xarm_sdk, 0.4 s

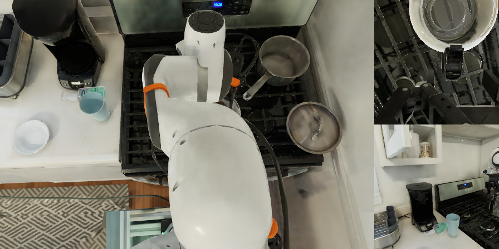R 440 -60 242, 0 -1 -100, -95 32 0, 65. Camera 102 -12 971, 32 -1 -95, -3 -100 0
arm.set_servo_cartesian([440.3, -59.5, 242.5, -179.9, -0.4, -108.4])
arm.set_gripper_position(633)

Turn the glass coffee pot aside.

arm.set_servo_cartesian([441.3, -61.9, 221.0, -179.9, -0.3, -110.4])
arm.set_gripper_position(636)
